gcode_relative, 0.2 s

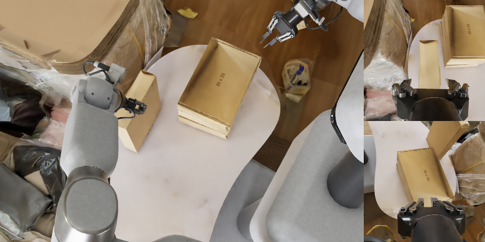R 287 -442 318, 32 34 -88, 94 -22 26, 18. L 543 -54 300, 4 -38 -93, -99 -10 0, 87. Camera 187 226 1352, 17 -28 -95, -85 -52 0

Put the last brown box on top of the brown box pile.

T1 G91 G1 X0.0 Y0.0 Z0.0 A0.0 B0.0 C0.0 S18.0
T2 G91 G1 X0.9 Y-7.2 Z-17.9 A0.0 B0.0 C0.0 S83.6
